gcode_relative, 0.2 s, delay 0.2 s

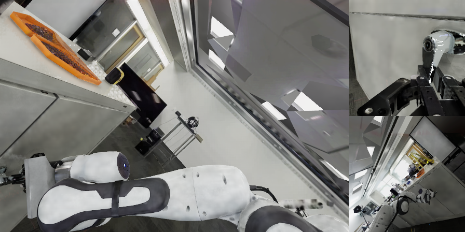R 788 247 -335, 52 24 -82, 73 38 57, 16. Camera 353 519 159, 59 -80 -6, -53 -44 72

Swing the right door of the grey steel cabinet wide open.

G91 G1 X-15.1 Y-12.6 Z0.0 A-0.1 B0.0 C3.3 S0.2
